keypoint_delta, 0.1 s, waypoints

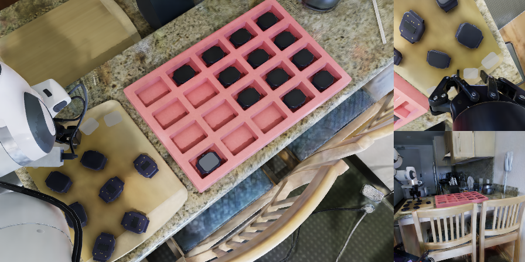R -340 824 275, 0 100 -1, -100 0 2, 66. Camera 848, 0 94 35, 100 0 0

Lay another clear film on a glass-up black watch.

R500500500463501502536500499
